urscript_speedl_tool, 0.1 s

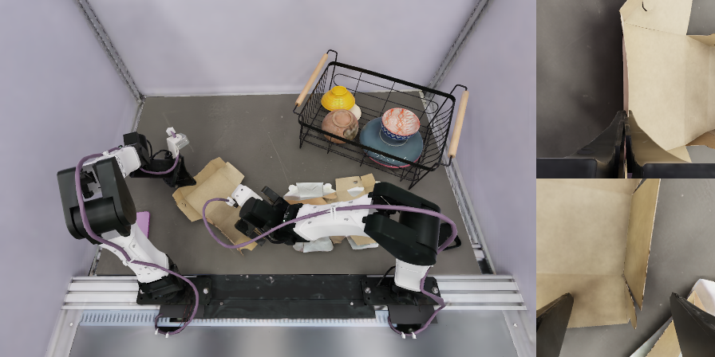R -39 818 319, -36 74 56, 62 -26 74, 91. L -269 791 437, 70 63 33, 66 -41 -63, 2. Camera 850, -3 87 48, 100 4 0

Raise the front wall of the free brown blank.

speedl(in_tool([0.000, 0.000, 0.000, 0.00, 0.00, 0.00]), a=5) # right
rq_move(0) # right
speedl(in_tool([0.078, 0.097, -0.078, 0.00, 0.00, 0.00]), a=5) # left
rq_move(255) # left
